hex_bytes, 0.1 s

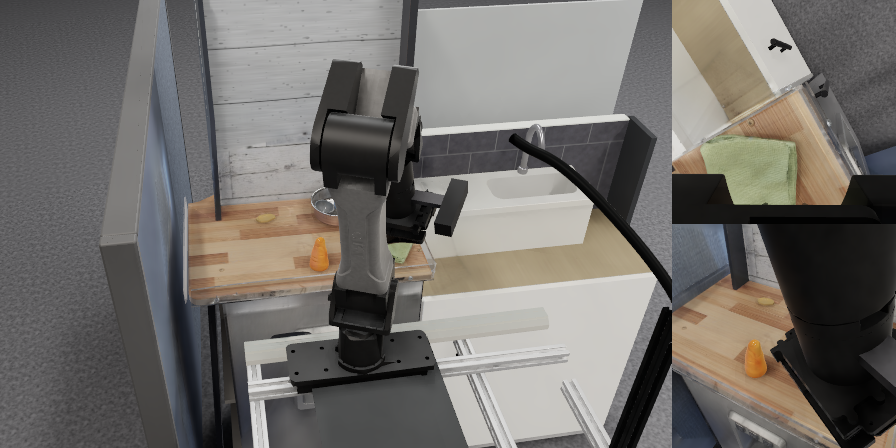R 73 708 923, 16 96 22, -37 26 -89, 29. Camera 755, 1 60 80, 100 -1 0

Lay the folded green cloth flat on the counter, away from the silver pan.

8017FE81D8008008009A6
